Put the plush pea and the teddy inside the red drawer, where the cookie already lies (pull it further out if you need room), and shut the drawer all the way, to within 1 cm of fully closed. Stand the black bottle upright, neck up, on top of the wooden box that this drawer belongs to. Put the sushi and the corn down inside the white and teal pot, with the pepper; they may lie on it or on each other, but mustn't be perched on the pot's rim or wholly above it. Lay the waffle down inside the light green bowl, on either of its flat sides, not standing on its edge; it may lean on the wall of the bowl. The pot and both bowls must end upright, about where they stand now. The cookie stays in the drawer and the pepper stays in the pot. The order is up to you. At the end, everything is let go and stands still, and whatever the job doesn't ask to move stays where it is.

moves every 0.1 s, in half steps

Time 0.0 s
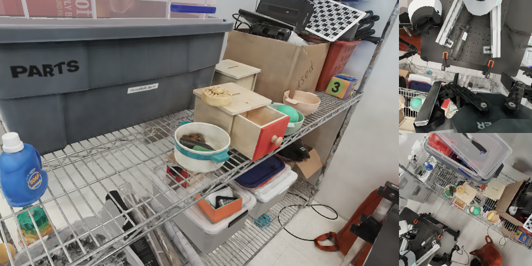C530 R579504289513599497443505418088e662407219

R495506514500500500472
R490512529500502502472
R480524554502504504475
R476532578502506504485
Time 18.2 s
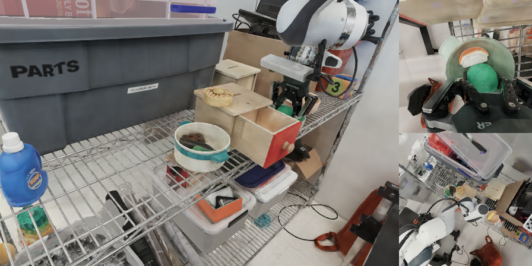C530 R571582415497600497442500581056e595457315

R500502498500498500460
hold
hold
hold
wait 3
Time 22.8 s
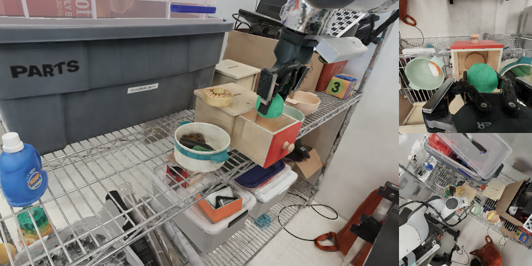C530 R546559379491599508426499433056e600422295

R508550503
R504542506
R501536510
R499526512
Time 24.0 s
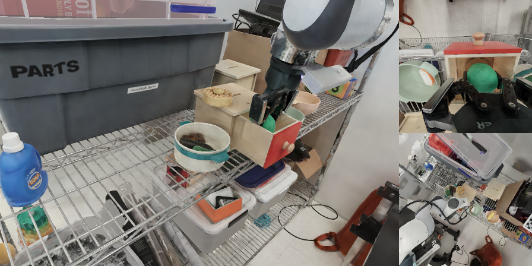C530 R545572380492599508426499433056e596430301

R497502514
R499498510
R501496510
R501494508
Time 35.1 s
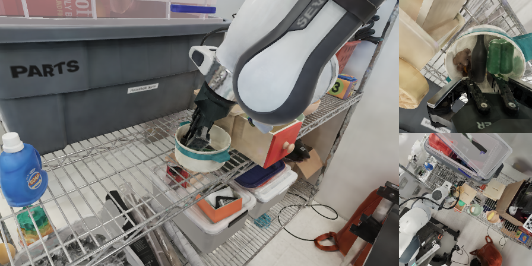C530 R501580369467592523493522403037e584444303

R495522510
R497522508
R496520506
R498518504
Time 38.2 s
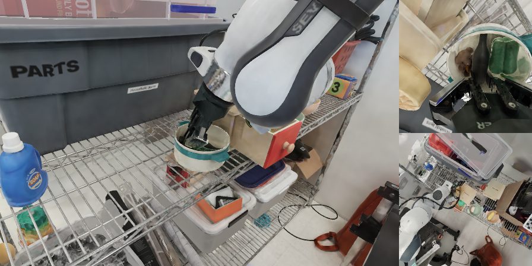C530 R500579370466591524493524403028e584445303

R512406475500498494490
R520384472506494479490
R530368472512490469490
R540366475517488459490
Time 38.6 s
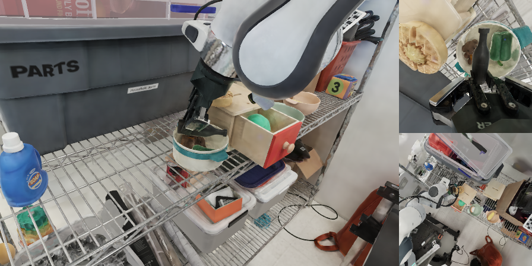C530 R500566370472592528500529404028e583436296

R546370476518488452490
R557394484518488450490
R564416493516488449490
R568438503514488449490
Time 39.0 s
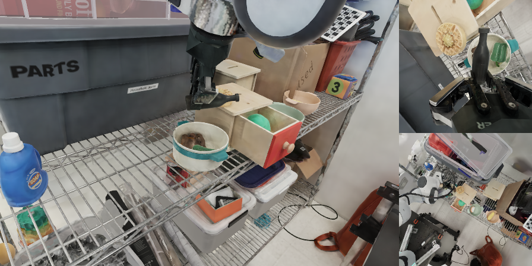C530 R504552369492593537516538409028e581426283

R567450511514488449490
R564456519514488449490
R558460522514488449490
R556462522514488449490
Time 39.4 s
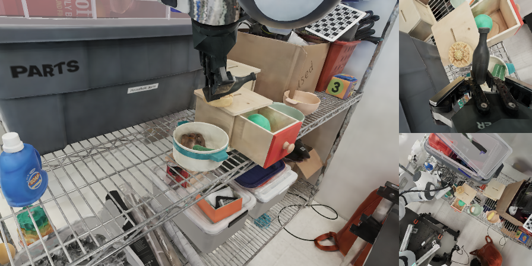C530 R513547372513589545533539414028e579425278

R552466524514488447490
R550472528514486447490
R548478530514482447490
R547486534516478449490
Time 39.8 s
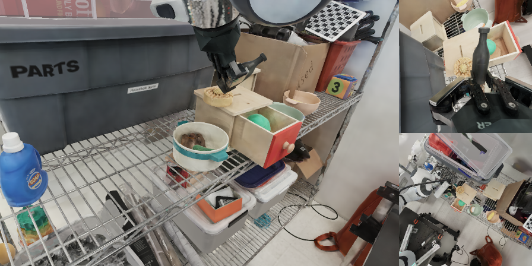C530 R520543375530579554548536420028e576426275

R547488536516476449490
R547492538516472451490
R545492539516470453490
R545494541517468457490
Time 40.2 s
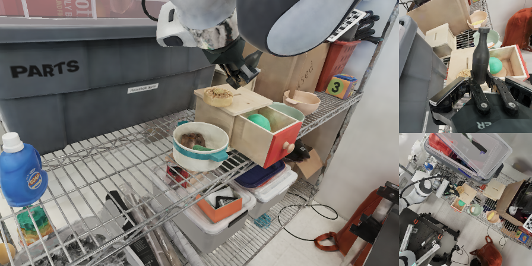C530 R525542382537564567567532433028e572430273

R547496538515466459490
R547502534515462463490
R543506535513460467490
R541512533514458471490
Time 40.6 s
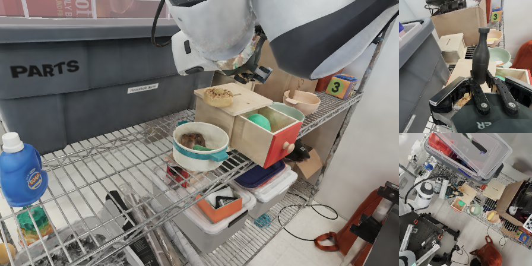C530 R530541389533549581585522452028e569432271

R541514531512458475490
R539518531512458479490
R537520531513458481490
R535522531511456483490
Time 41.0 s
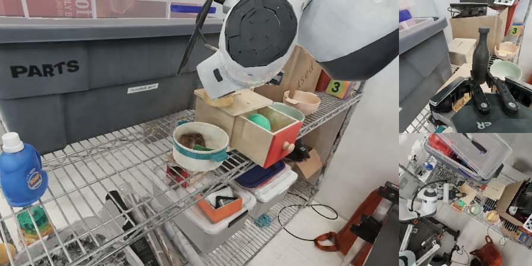C530 R534543395517538591596514477028e567435270

R531524532511456483490
R528524530511456485490
R524524528509460487490
R520520521506470494490
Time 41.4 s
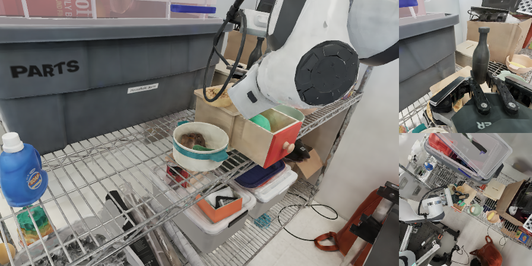C530 R537546401497531595600505501028e565438271

R515518517504476496490
R513516517502480498490
R515512519504480498490
R516510521504482500490
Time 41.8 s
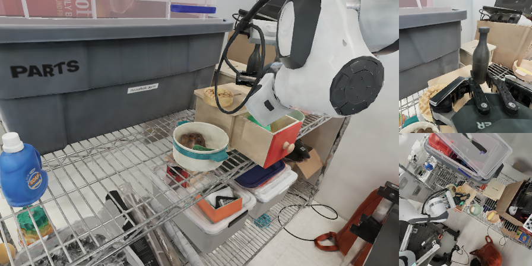C530 R538548403485530594599501515028e564441272

R515508517504486502490
R513510513504488502490
R511512511504486502490
R509510507502490502490
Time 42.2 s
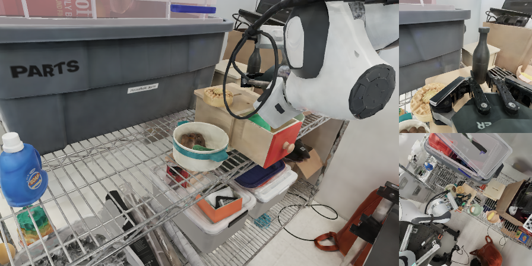C530 R539549406478529593597498524028e565442274

R510508503
R508504501
R506502500498502506490
R506502498498502506490
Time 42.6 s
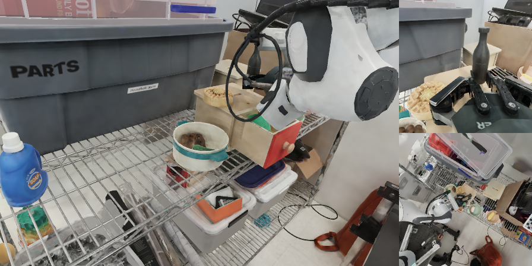C530 R539550406476529593597497525028e565442275

R506502500498502506490
R506500500500502506490
R506496500
R506492498
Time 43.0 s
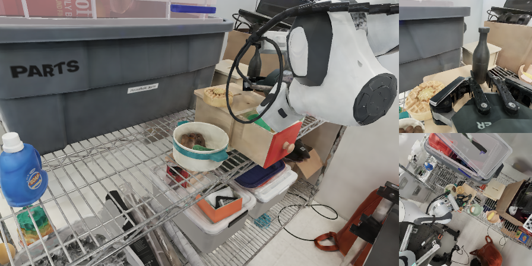C530 R540551406476528593597499525028e565442277

R504492496
R502492496
R500496496
hold
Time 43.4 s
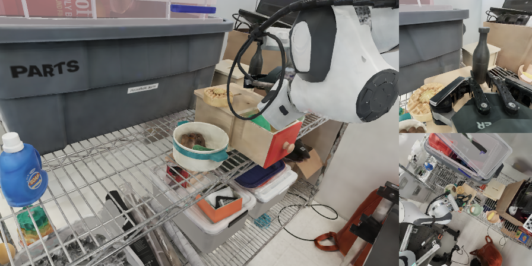C530 R540549406476528593597501524028e566440277

hold
hold
hold
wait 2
R500508502504500500490
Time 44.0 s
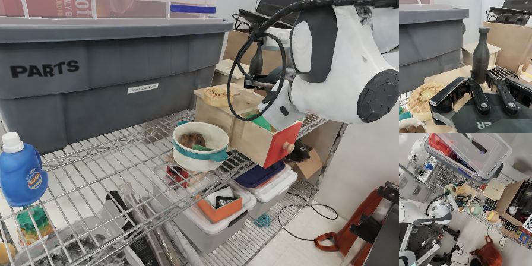C530 R540549406476528593597500524028e566440277

R500516502508500501490
R500526500510500501490
R502532502508500501490
R504530504506502502490
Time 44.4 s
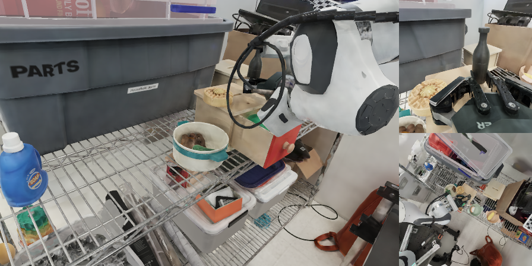C530 R539551405475525594596499526028e565442277

R506528506
R507526508
R505520510
R503522510500504504490
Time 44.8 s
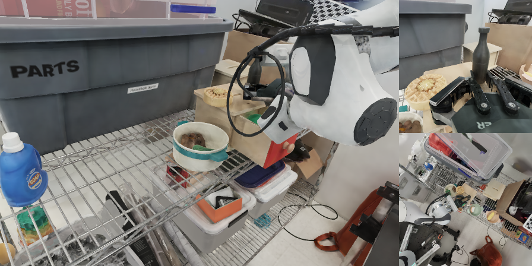C530 R540554404475524594596498527028e564444277

R503522510500504504490
R501520512500504504490
R501516512500504504490
R499514512500504504490
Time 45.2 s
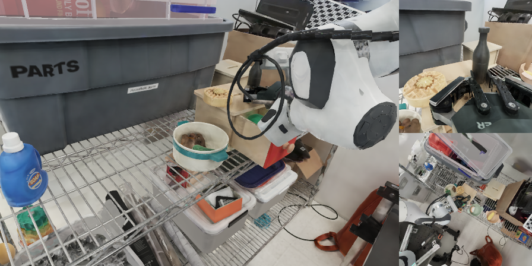C530 R540555404475524594596498527028e564445277

R499512512500504504490
R499510512500504506490
R499510512500504504490
R499510512
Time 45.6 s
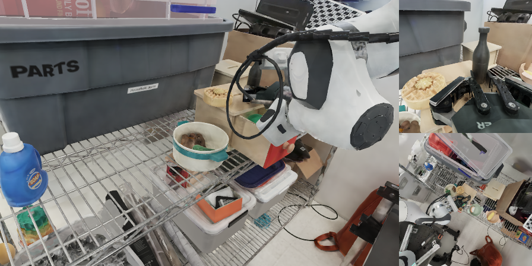C530 R540555405475523594597499525028e564445278

R499510508
R500510504
R502510500
R502510498
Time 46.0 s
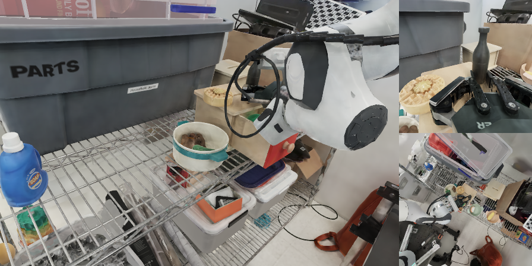C530 R540555406476522594597500525028e564447278

R504510496
R504510496498500500518
R504510494498500500518
R504510494498500500518
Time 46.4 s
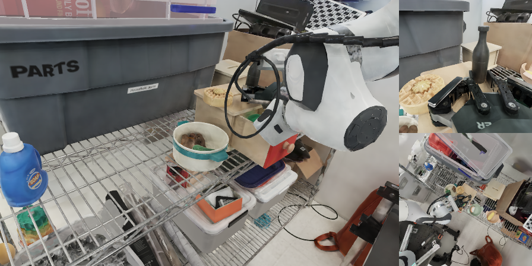C530 R540557406476523594597500525038e564447278

R502506496498500498512
R498496498
R498494498
R498494498
R498494498
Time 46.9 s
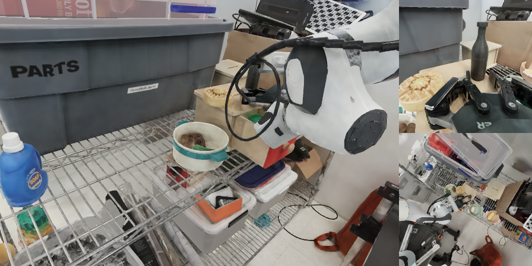C530 R540557406476523594597500525046e563448278

R498494498
R498494496
R498494496
R498494496
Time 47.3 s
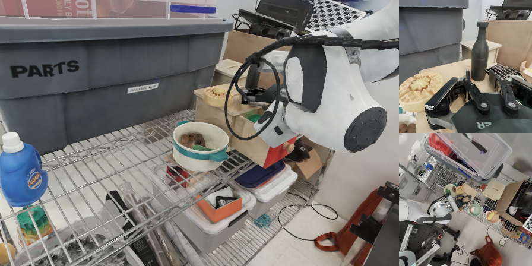C530 R540557406476523594597500524046e563448278

R500494496
R500494498
R500494498
R502494500
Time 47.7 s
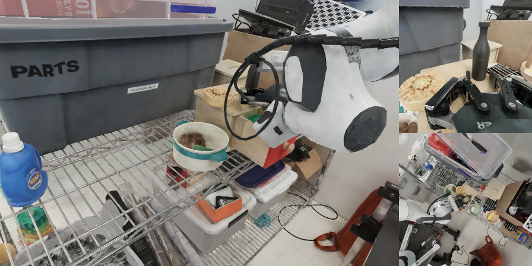C530 R540557406476524594597500525046e563447278

R502496500
R504496500
R504496500
R504498500
hold
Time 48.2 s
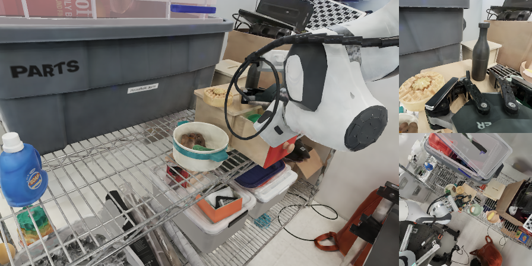C530 R540557406476524594597500525046e563447278

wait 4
R503490486
R506480471
R512470451495510512500
R513462435488518521500
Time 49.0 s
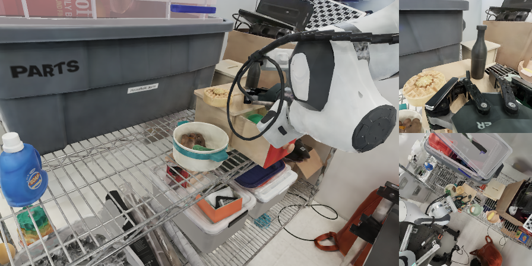C530 R541555402477524594597501523046e564444276

R515458429482528531500
R516460427477534538500
R511470431477538544500
R503480438481540546500
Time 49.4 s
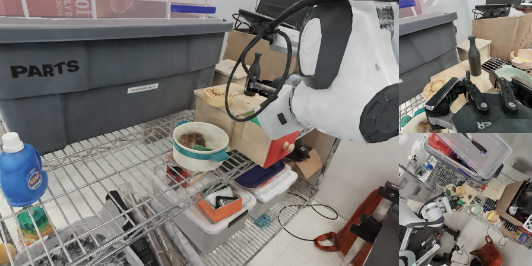C530 R542549393487529595598518508046e568434272

R496490444485544545500
R488498449489544543500
R482504453493544541500
R479506458495544540500
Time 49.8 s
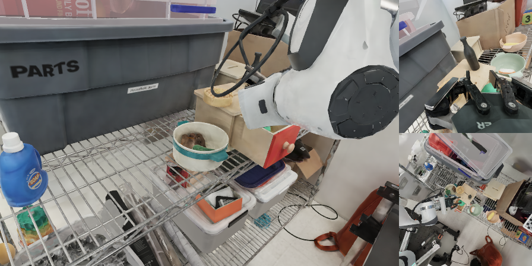C530 R541548385501532595591539486046e571429269

R475504464499544538511
R472502470501544538511
R468504474503546536509
R466506475503546536500
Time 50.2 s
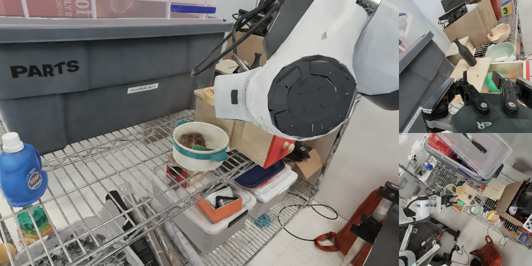C530 R537548379515534593577555467057e570429267

R462508475505546536500
R462512477505546536500
R462518481505546536500
R463524485505546538500
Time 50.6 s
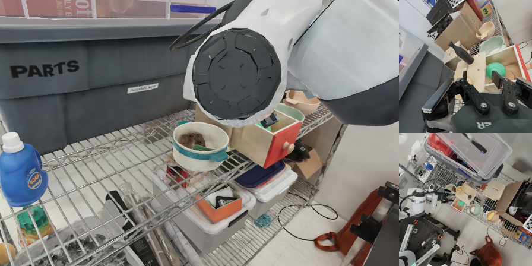C530 R533546374529537588558567453057e569430266

R463532489503548538500
R465536493503548540500
R466538497501548540500
R466540497501548542500
